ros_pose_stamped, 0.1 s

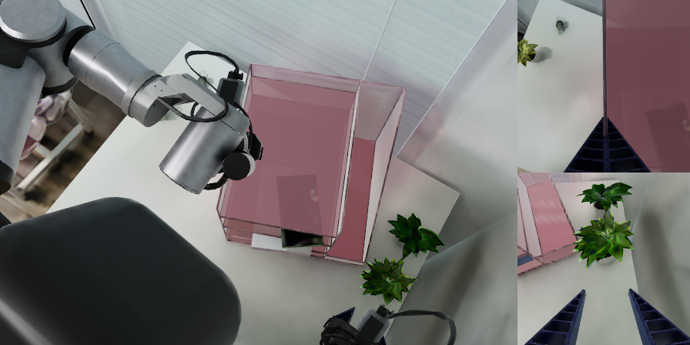R 305 -240 79, 74 6 -67, 7 -100 0, 57. L 376 149 234, 38 20 -91, 47 -88 0, 3. Camera 123 -117 1068, 27 22 -94, 63 -78 0
right_pose: {position: {x: 0.3046, y: -0.2403, z: 0.0790}, orientation: {x: -0.913, y: -0.033, z: -0.406, w: 0.016}}
right_gripper: {position: 0.0570}
left_pose: {position: {x: 0.3756, y: 0.1488, z: 0.2342}, orientation: {x: -0.946, y: -0.239, z: -0.212, w: 0.052}}
left_gripper: {position: 0.0029}

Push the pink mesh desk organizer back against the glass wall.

right_pose: {position: {x: 0.3047, y: -0.2402, z: 0.0791}, orientation: {x: -0.913, y: -0.033, z: -0.406, w: 0.016}}
right_gripper: {position: 0.0575}
left_pose: {position: {x: 0.3755, y: 0.1489, z: 0.2341}, orientation: {x: -0.946, y: -0.239, z: -0.212, w: 0.050}}
left_gripper: {position: 0.0000}
